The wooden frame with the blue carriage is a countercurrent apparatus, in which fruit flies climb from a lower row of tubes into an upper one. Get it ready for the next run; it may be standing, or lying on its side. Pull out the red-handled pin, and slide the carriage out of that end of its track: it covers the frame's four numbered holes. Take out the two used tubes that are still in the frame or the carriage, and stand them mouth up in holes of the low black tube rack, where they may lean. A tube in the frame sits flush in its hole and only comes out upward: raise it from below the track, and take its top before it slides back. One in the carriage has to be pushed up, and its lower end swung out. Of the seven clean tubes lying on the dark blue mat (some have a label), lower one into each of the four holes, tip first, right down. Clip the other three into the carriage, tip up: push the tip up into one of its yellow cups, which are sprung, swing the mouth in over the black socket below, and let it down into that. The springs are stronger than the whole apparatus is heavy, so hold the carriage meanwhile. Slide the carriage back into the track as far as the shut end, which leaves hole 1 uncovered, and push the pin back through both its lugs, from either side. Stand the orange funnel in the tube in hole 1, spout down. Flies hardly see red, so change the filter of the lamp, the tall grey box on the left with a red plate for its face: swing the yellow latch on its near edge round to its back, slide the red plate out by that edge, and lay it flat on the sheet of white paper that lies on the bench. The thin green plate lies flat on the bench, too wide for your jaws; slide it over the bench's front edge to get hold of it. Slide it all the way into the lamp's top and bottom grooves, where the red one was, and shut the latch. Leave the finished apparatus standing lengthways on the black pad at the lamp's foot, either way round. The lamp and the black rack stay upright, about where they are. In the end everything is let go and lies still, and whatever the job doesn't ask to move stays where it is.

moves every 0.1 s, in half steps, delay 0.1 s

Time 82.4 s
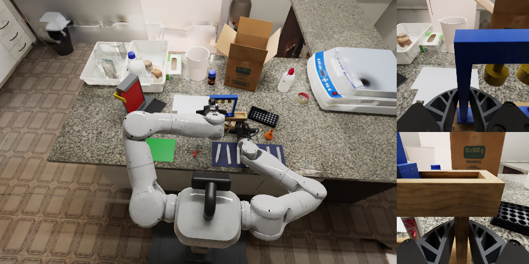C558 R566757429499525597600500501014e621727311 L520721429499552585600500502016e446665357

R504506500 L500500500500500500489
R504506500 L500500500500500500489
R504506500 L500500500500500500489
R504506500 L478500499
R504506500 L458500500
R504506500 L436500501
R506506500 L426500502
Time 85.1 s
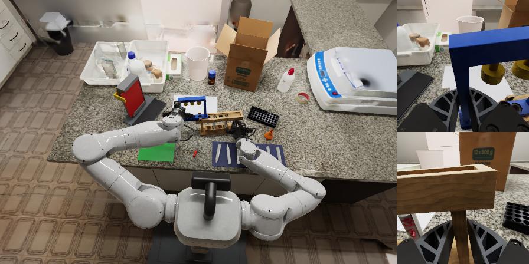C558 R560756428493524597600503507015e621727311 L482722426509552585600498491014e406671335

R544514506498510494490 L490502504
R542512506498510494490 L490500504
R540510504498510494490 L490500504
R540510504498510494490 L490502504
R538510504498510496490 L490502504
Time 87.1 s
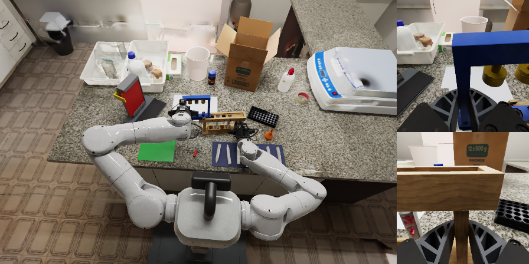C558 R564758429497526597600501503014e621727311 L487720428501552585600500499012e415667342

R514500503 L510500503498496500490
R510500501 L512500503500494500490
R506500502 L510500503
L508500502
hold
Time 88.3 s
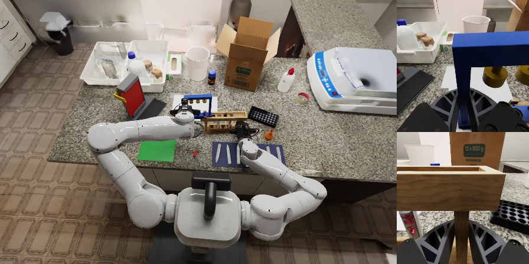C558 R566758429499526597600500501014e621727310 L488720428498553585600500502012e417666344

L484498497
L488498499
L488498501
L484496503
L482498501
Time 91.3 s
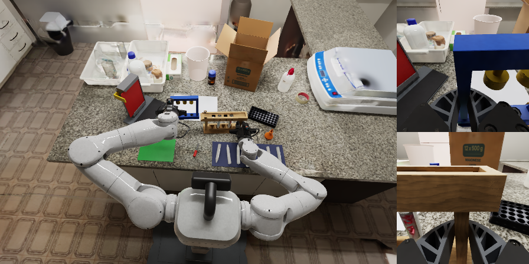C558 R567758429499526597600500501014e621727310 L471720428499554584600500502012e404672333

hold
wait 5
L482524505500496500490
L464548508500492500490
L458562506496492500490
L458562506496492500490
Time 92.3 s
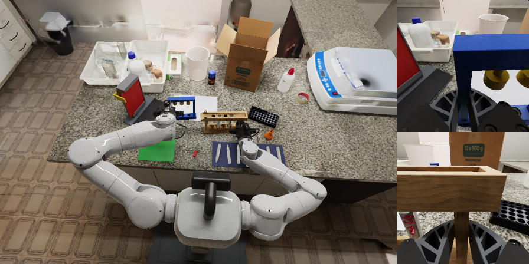C558 R567758429499526597600500501014e621727310 L466725429496553585600500505012e402674332

L454562508496490500490
L456562506496492500490
L460558508498492500490e490534499
L464556506496492500490e492532500
L470550504496494498490
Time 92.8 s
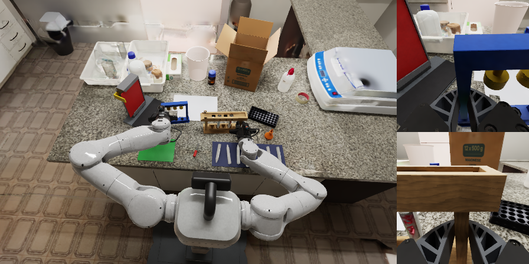C558 R567758429499526597600500501014e621727310 L456739431490554583599501511012e400680332

L482530503
L486528501
L490526501500496500490
L490528501
L494524500
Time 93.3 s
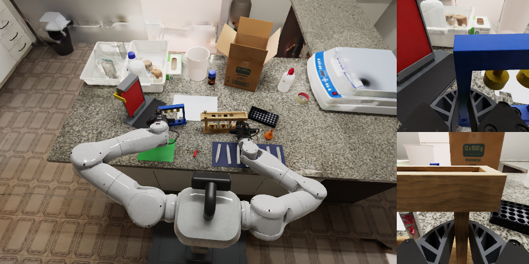C558 R567758429499526597600500501014e621727310 L452746432488555583599500514012e400683332

L496514500
L498512500
L500512500
L500516498
L500516500
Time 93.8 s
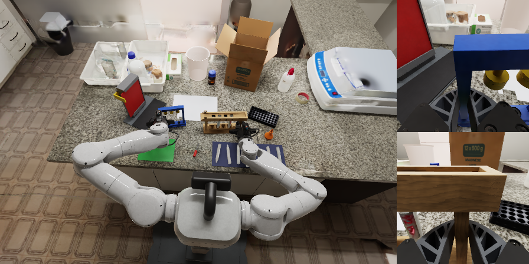C558 R567758429499526597600500501014e621727310 L451750432488555583599500514012e400684333

L500516500
L500512500
L500506500
hold
hold
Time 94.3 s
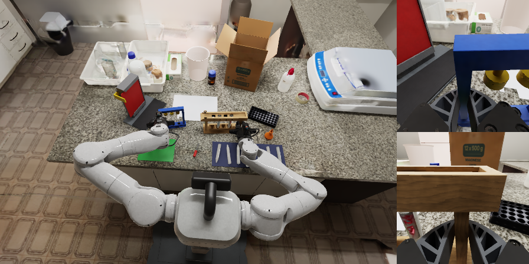C558 R567758429499526597600500501014e621727310 L451752432488555583599500514012e400685333

hold
R500500500500500500527 L500504500
R500500500500500500527 L500506500
R500500500500500500521 L500506500498500500525
L500504498498500500525
L500502498500500500518
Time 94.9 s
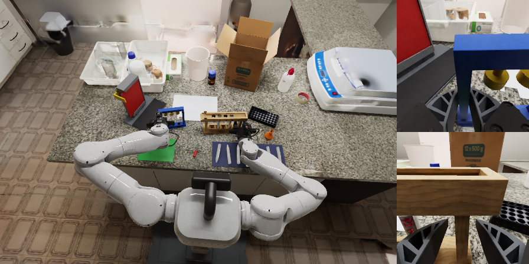C558 R566758429499526597600500501040e621727310 L451752432488555582599500514025e400685334

hold
hold
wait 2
R500492470
R501484442
R502492458
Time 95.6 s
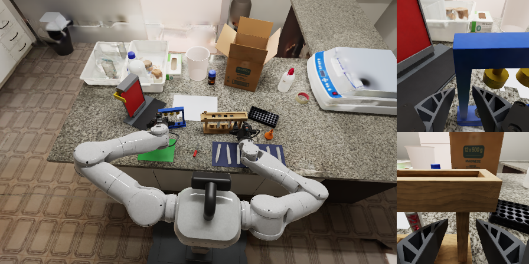C558 R566757425499525597600500501040e623725309 L451753432488555582599500514035e400685333

R500492464500498496500 L505484478
R500486454500496492500 L510468453
R494484460499490484500 L526466451504502498500
R493484474501486476500 L540474456506504498500
R491484486501484474500 L558490467508508496500
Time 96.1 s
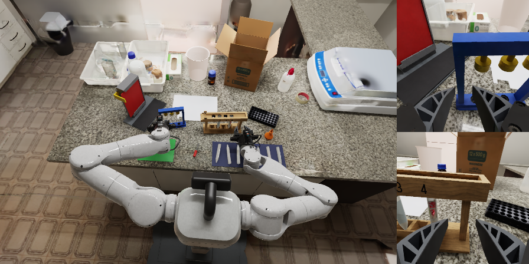C558 R565753415496525597599491507040e627721302 L454749423488555583599500514035e399685331

R492486492499484476500 L569500477510510496500
R492488498501486480500 L563510479506510498500e518514531
R494488498501488480500 L565514481506510498500e522518535
R494490496499488478500 L569516482508508496500
R492486498501486478500 L575520480506510496500
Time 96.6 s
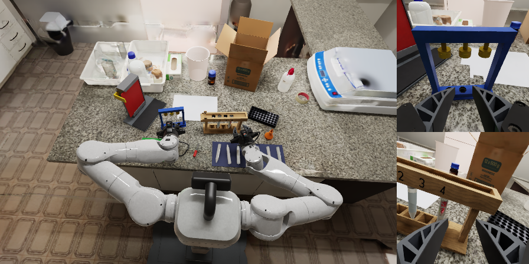C558 R563750414488527595594471520040e629717301 L470749418496548587600495507035e403686337

R496492500501492486500 L547512488504508498500
R498494498499492486500 L548510490504508498500
R492492496499488480500 L562510491508508498500
R494486498501486478500 L576514488508510498500
R496492498501492488500 L548510492504506500500
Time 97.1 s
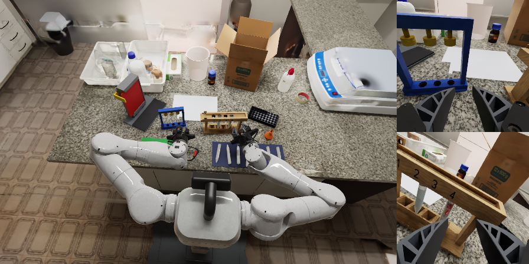C558 R561747413482530594585456530040e629714300 L484752414503543590600492500035e412688347

R498492498501494488500 L548508498504506500500
R494492498499488480500 L564508501508508500500
R492488498501486478500 L578510498508510500500
R494486498501488478500 L578510502508510502500
R492488496499486478500 L578508506508510504500e558530531
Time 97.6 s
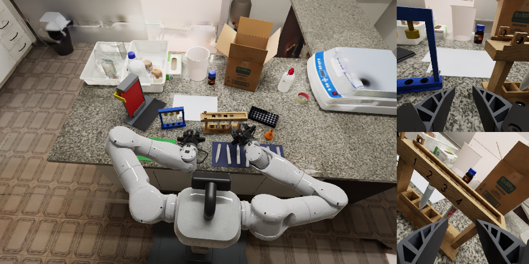C558 R559745413477532592573443538040e630712300 L499755414509538592599492494035e424691356

R492486498501486478500 L578508506508510502500e557532527
R500492500501494488500 L546508502504506500500
R498492498501492488500 L546506506504506502500
R494492498501488480500 L561504513508506504500
R494488498501488478500 L577504514508508504500
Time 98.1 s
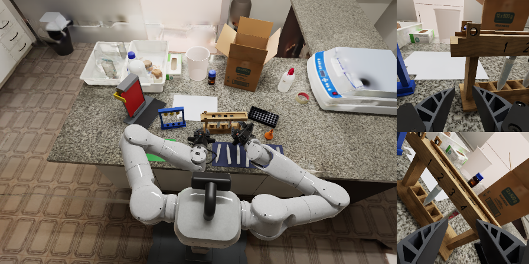C558 R557742412473536589558432545040e630709300 L514757416514532594599495487035e436696361

R494492498499492488500 L550502507504506502500
R494492498499492488500 L550502507504506502500
R494492498501488480500 L563504513508508504500
R492486500501486478500 L577504512508510504500
R496492500499494488500 L548502506504506504500
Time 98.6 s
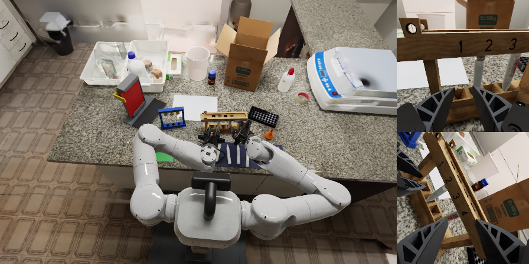C558 R555740412470541586540423550040e630707302 L529758419519527594598499481035e448700364

R496488502503490484500 L520498501
R490488499503482472500 L506498502e500506500
R488484501504480468500 L504498502
R488484503504478470500
R490486503505478472500
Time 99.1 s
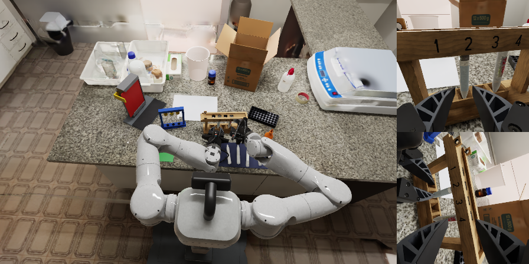C558 R553737411468545583518417552040e630705303 L533758419520527594598500479035e452701365

R492484504507478472500
R490488504509478472500
R490488504511478471500
R490492504509476472500
R492490506509476474500
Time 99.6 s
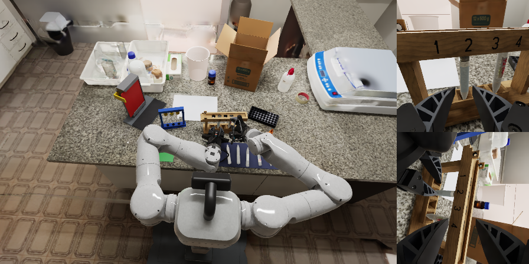C558 R549734412463550578479413546040e630702306 L533758420520526594598500479035e452701365

R494490508511478473500 Le506486502
R492492508513476473500 Le508486502
R492496508513474475500
R496496508513476477500
R497496510515474477500
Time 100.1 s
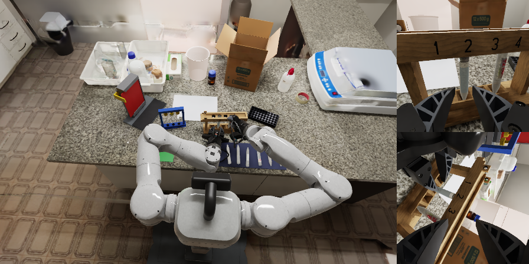C558 R547732413457551574450418527040e629700308 L534758420520526594598500479035e453700365

R495496510515474477500
R495498512515474479500
R493496512515472479500
R497498512515474477500 Le508486502
R495496512515474477500 Le508484502
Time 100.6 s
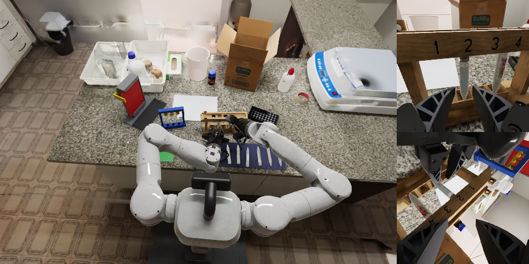C558 R545731415449551569429429500040e629699309 L533758420520527594598500479035e453699365

R495498510515474479500
R495496512515474479500
R495498510515472477500
R493496512515472477500
R495496512515474479500
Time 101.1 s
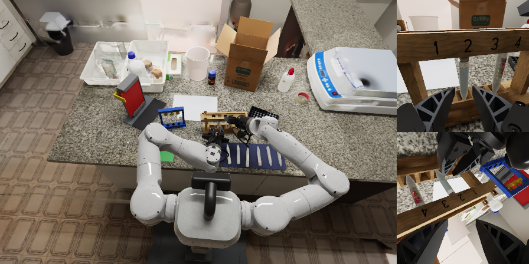C558 R543731417443554562419448471040e627698312 L533758420520526594598500479035e454698365

R495496510515474479500 Le510484501
R495498510515472477500 Le510482501
R493496512515472477500
R493496512515474479500
R493498510515474479500
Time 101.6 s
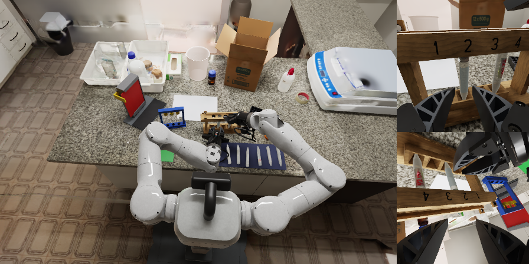C558 R542730420440558555422471444040e625697317 L534758420520526594598500479035e455696365

R496500506507484488500
R496498506507484488500
R496498508513476479500 Le512482499
R495496510515474477500 Le512480499
R493498510515472477500 L502496500
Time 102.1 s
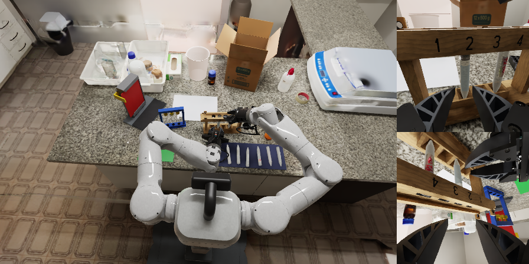C558 R540729422439562549432491427040e622694322 L533758420520527594598500479035e456695365

R494498506507484488500
R498498504
hold
hold
hold
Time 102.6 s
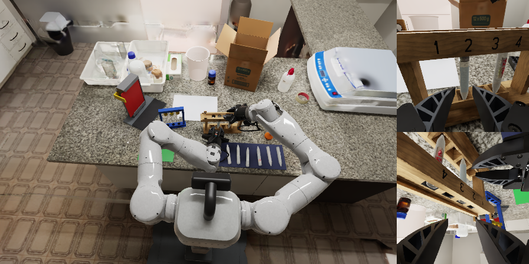C558 R540729423439565546439500421040e621692324 L533758420520526594598500479035e457694365

hold
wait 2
L505506520
L508512538
L506514542
L508514538
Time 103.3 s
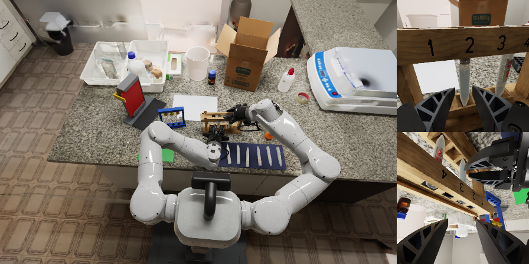C558 R540729423439565546439500421040e620692324 L534759425520526594598501479035e457695365

L505508522
L502504506
L504502498500500498465
L502502498500500498465
L500500500500500500480
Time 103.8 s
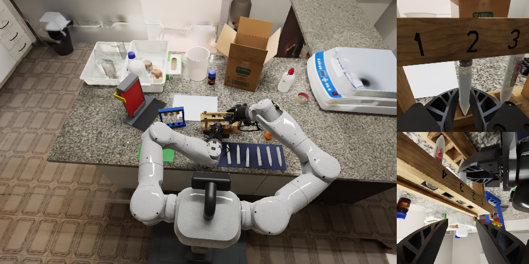C558 R540729423439565546439500421040e620692324 L535761428520526594598500479017e458696365

L500500500500500500487
L500500500500500500487
L500500500500500500487
L500488500
L500474500
L498464502
L500460502
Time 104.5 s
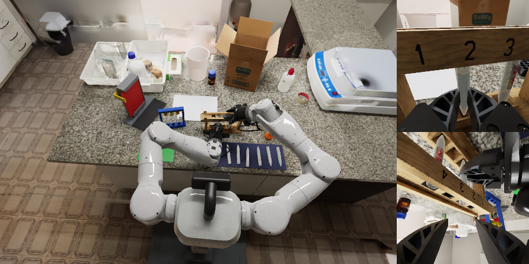C558 R540729423439565546439500421040e620692324 L535759428520526594598500479014e457695365

L500462502
L500462502
R490512506 L498476502
R483520511 L498488502
R480524509 L498496502
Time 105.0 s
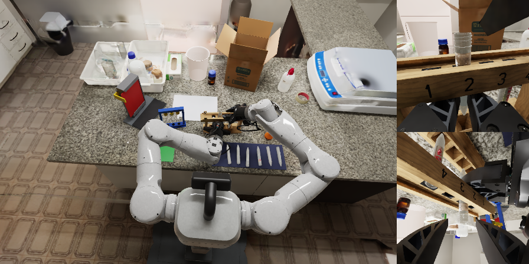C558 R538730424439565546439500421040e620692325 L536751428521526594598500479014e455691365

R486516507
R488514507e494494508
R490512508e494494508
R492510508
R492506508 Le510486499
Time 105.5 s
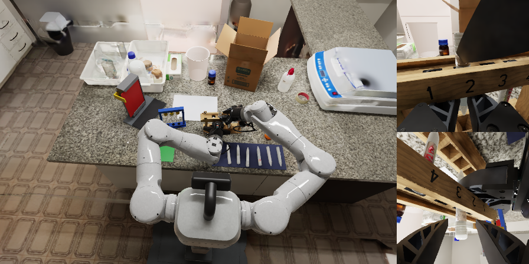C558 R535734425439565546439500420040e618692328 L535751428520526594598500479014e455690365

R492508506 Le510484499
R494510506
R494508504
R498504502
hold
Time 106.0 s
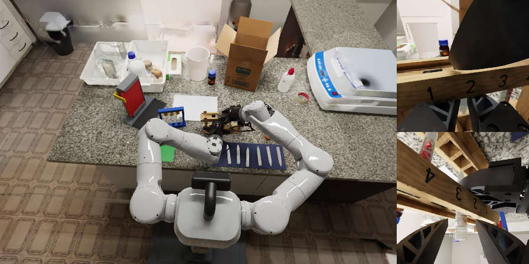C558 R533736426439565546439500420040e617693329 L535750428520526594598500479014e456689365

R500502502502500502460
R500502502502500502460
R502502500500500500476
R500500500500500500486
R500500500500500500486
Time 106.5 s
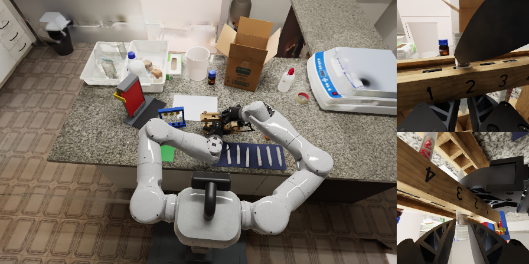C558 R533736427439564546439500420016e617693329 L535751428520526594598500479014e456689365

R500500500500500500486
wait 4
L500500500500500500519
L500500500500500500519
L500500500500500500514
hold
hold
hold
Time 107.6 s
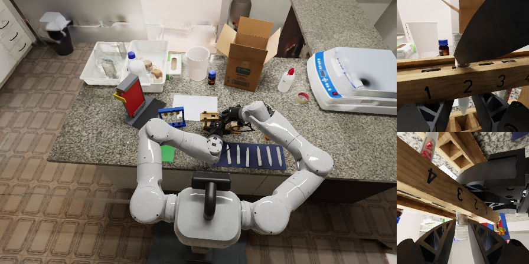C558 R533736427439564546439500420016e617693329 L535751428520526594598500479031e457688365

hold
R500470500
R500440500
R498420504 L495494476
R498422502 L490488452
R500422502 L489484442
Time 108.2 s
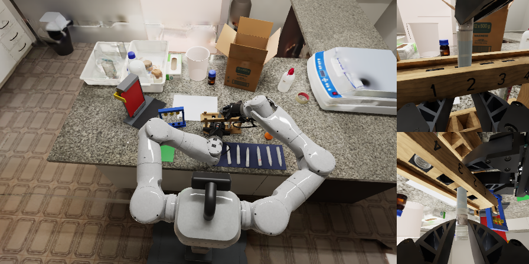C558 R534725426439565546439499420016e616689329 L535750425520526594598500479032e456688365

R498420504 L487484445
R506430510502502500490e490456499 L494490468
R515440515502504500490e490456497 L499498490
R538472530500510500490 Le516478497
R550496540500514502490 Le520474495
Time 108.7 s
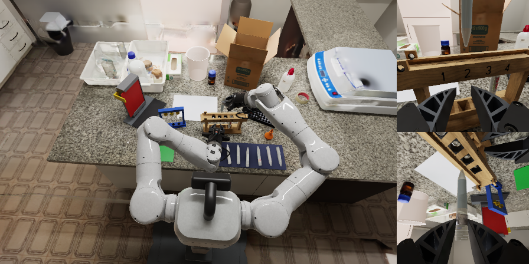C558 R536709429440564548437500422016e615681329 L533748416520526594598500479032e456684364

R550506540498514502490 L502494500
R552510539498514500490e496490500
R554514541500514500490e496488500
R556514539500514500490 Le518480495
R556520535500514500490 Le520478495
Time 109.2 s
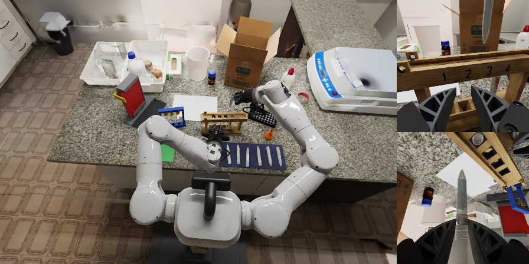C558 R550711439446564555428499431016e614680329 L533747416520526594598500479032e458681364

R556526533500512502490 L502496500
R556530531500512502490
R560534529500512500490
R557536527500512500490
R557538525500512500490
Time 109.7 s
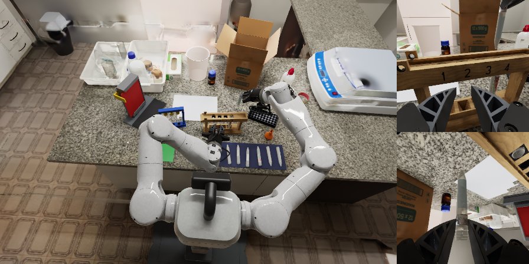C558 R564718447452564560421498439016e614682330 L533747416520526594598500479032e460679363

R558534529500514500490 Le514484495
R560532533500518500490 Le514484495
R556530533500518500490 L502496502
R554526533500518498490e489502513
R556524537500522498490e487502515
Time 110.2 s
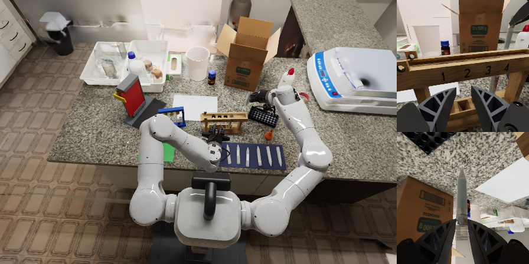C558 R579726455461564566413498451016e613686332 L533747416521526594598500479032e461677363

R554520537500524498490
R544522532500520498490
R533522524500516498490
R527518521500512500490 Le510490497
R521514517500510500490 Le510490497
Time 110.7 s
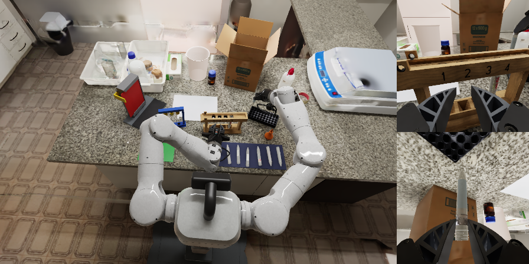C558 R591732463475565572405500467016e610688336 L533747416520526594598500479032e461677363

R511506511
R500510504
R500514502
R500516502
R500512502
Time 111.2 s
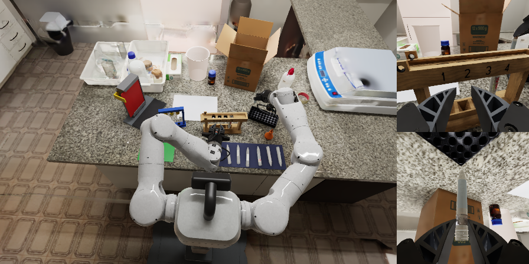C558 R594736464477565573404500471016e609690337 L533747416520526594598500479032e462676362

R500510502
R500510502
R500512502
R500510502
R500504502
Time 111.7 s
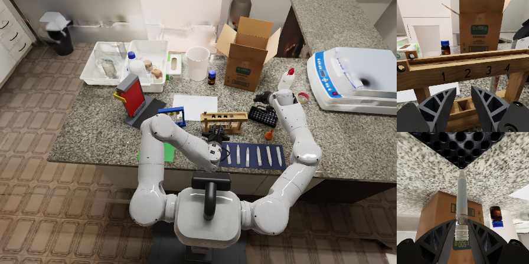C558 R594739465477565573404499471016e609691337 L533747416520526594598500479032e462676362

hold
hold
hold
R498510500504500500490
R498520498508502502490
R500526496
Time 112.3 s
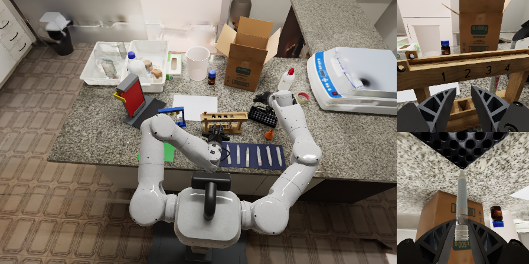C558 R594740465478563574404500471016e609692337 L533747416520526594598500479032e463676362

R500522498
R500514500
R500508500
R500506500
R500510500
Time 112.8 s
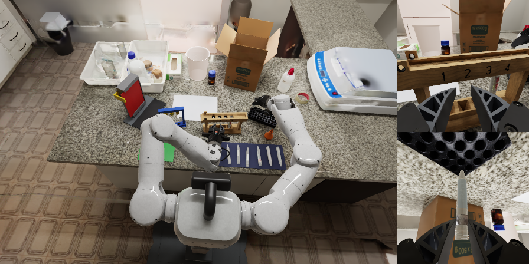C558 R594745465478562575404500472016e610694336 L533747416520526594598500479032e463676362

R500514500
R500514500
R500508500
hold
hold
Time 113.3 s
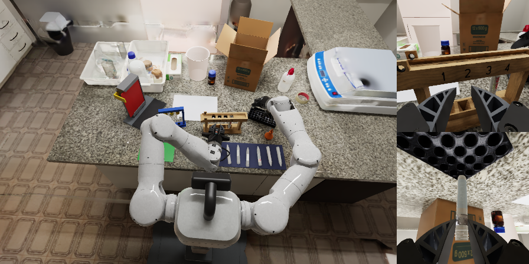C558 R594747464478562575404500472016e610695336 L533747416520526594598500479032e463676362

hold
R500500502500500500530 L526516503
R500500502500500500530 L550532507
R500500500500500500523 L558538503
R500500500500500500505 L558538501
L562540503
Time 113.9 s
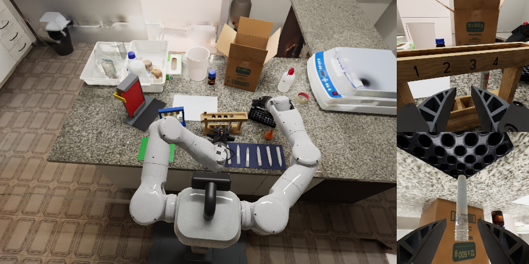C558 R594747465478562575404500472045e610695336 L541752419520525595598500479032e470681363

L560540503
R507482478 L534524498
R512464453 L510510496
R499456444500492500492 L502502498
R479460441500484500492
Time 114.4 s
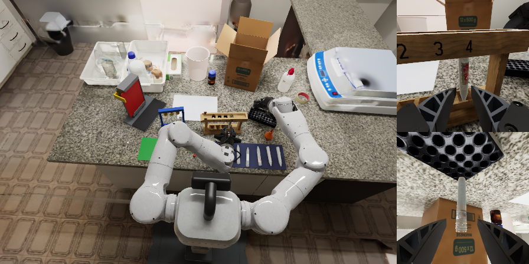C558 R595743459477562575404500471043e615693331 L550758419520525595598500479032e478688362

R482476463500490500495
R474484467500488500500
R456486458500480500500
R452482452500476500500
R450484452498476498500
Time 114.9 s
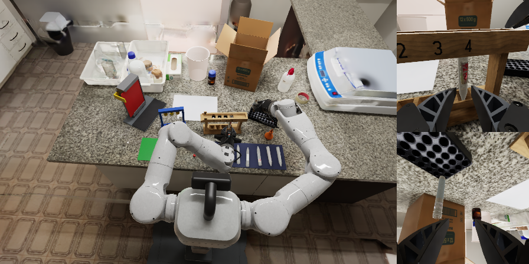C558 R586737447466562571410500457037e621690323 L550758419520526594598500479032e478688362

R448482455498476498500
R444482455500476500500
R466490470500484500500 Le508492498
R464490470500484500500 Le508492498
R454486460500478498500
